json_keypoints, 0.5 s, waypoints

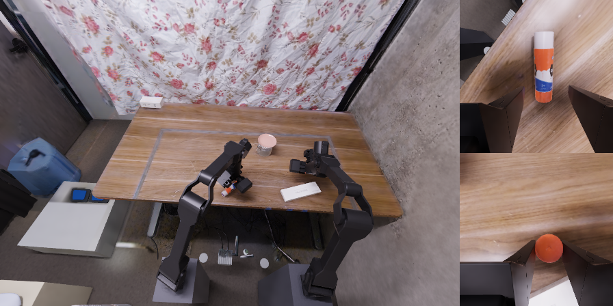R 478 -307 64, 49 -5 -87, -11 -99 0, 22. L 385 53 67, 1 0 -100, 73 68 0, 48. Camera -61 68 856, 62 1 -79, 4 -100 3
{"right": {"points": [420.0, -300.2, 168.4, 480.7, -286.0, 63.8, 475.9, -327.6, 63.7]}, "left": {"points": [384.2, 52.9, 186.5, 410.2, 75.7, 66.7, 360.2, 29.5, 66.4]}}

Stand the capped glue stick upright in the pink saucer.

{"right": {"points": [420.1, -300.2, 168.5, 479.5, -296.9, 63.7, 477.2, -316.7, 63.7]}, "left": {"points": [386.4, 52.1, 135.0, 411.9, 75.1, 15.1, 360.7, 30.1, 14.9]}}
